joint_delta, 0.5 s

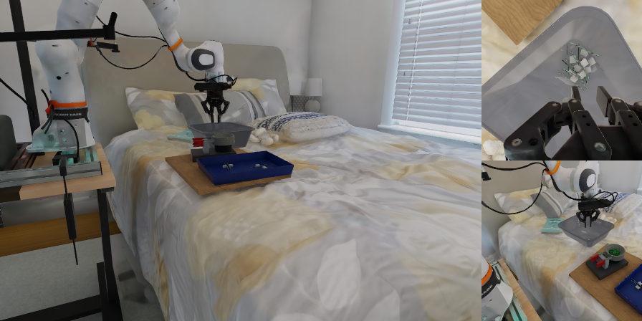R joints -8 27 18 -118 -13 144 -36, 587 105 152, 2 1 -100, -81 59 -1, 29. Camera 164 -1309 344, 35 90 -25, 93 -36 0

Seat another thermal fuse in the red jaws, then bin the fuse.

R451479474491526489507499
